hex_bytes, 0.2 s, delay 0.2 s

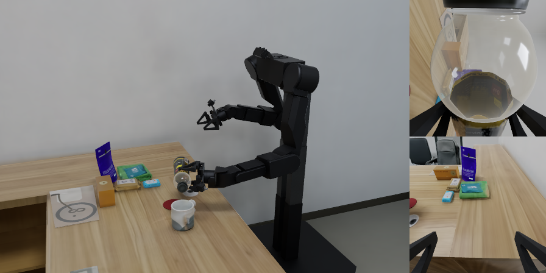R -13 678 2029, -87 36 -33, -35 1 94, 99. L -93 730 1526, -99 0 11, -1 -100 -4, 66. Camera 895, 0 34 94, 100 0 0

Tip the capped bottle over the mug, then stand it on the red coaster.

80080080080080080002280D7F9800800800800BFF
